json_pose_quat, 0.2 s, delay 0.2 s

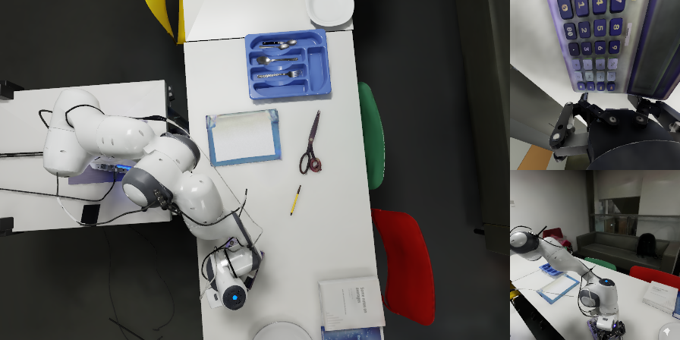R 394 -570 5, -14 -21 -97, 89 -46 -3, 87. Camera 511 -181 1136, 1 6 -100, 100 -5 1
{"arm": {"position": [0.394, -0.570, 0.005], "rotation": [0.052, 0.846, 0.518, -0.115], "gripper": 0.087}}

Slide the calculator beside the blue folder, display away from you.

{"arm": {"position": [0.415, -0.509, 0.007], "rotation": [0.063, 0.822, 0.558, -0.094]}}
